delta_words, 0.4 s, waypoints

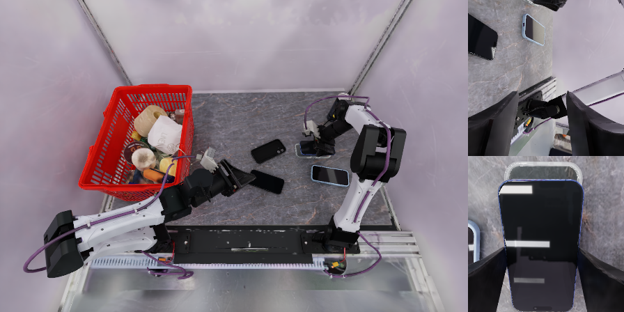R 337 810 496, -48 88 3, 1 -2 100, 72. L 24 647 280, 73 31 61, 40 -92 -1, 48. Camera 851, -2 87 49, 100 3 0

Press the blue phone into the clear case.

R left 13 away 1 tipnear 1 close 41 L right 0 close 1
